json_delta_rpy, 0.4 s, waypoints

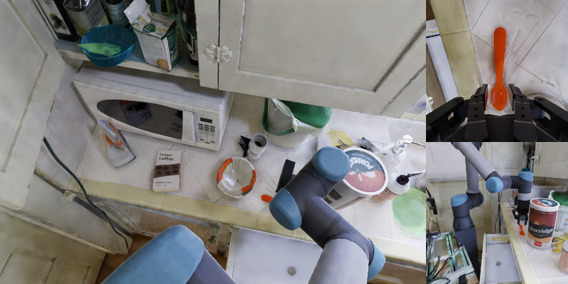R 311 -302 71, 0 1 -100, 80 -60 0, 30. Camera 145 3 883, 46 -13 -88, -26 -97 0

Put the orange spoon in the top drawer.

{"arm": {"position": {"x": 5.1, "y": 2.0, "z": -46.3}, "rotation": {"roll": -0.2, "pitch": -0.2, "yaw": -1.2}}}
